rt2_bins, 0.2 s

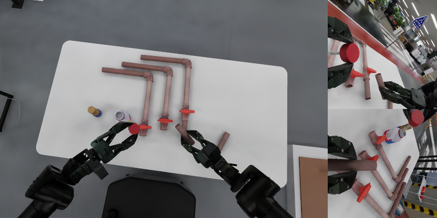R 437 -126 112, 53 63 -57, 76 -64 0, 25. L 428 84 195, 69 -66 -29, -68 -46 -57, 42. Camera 358 -42 964, 20 3 -98, 14 -99 0

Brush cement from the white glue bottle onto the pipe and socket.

0 128 128 128 128 128 128 255 135 138 135 112 137 148 255
